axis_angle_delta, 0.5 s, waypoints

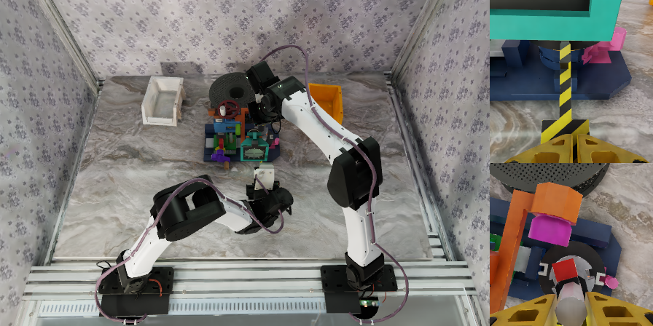R 437 -52 171, 44 12 -89, 25 -97 -1, 15. L 317 -54 33, 95 -3 -31, -2 -100 3, 0. Camera -161 -6 947, 49 1 -87, -1 -100 -1

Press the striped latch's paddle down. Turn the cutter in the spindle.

right position: 0.1 0.2 -1.3; rotation: -0.03 0.02 1.00 22.7; gripper: 1.0
left position: -0.1 0.6 0.2; rotation: 0.82 0.56 0.14 2.9
